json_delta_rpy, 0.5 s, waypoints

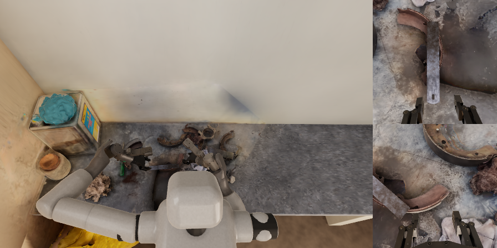R 425 21 96, 45 48 -75, 74 -68 1, 48. L 369 242 123, 8 -57 -82, -99 -14 1, 45. Camera -101 40 1244, 56 -1 -83, -1 -100 1

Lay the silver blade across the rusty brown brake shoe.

{"right": {"position": {"x": -1.2, "y": 2.5, "z": 9.4}, "rotation": {"roll": 1.1, "pitch": -0.3, "yaw": -0.2}, "grip": 0.68}, "left": {"position": {"x": 1.9, "y": 2.0, "z": 5.0}, "rotation": {"roll": -0.1, "pitch": -0.5, "yaw": 0.1}, "grip": 0.64}}
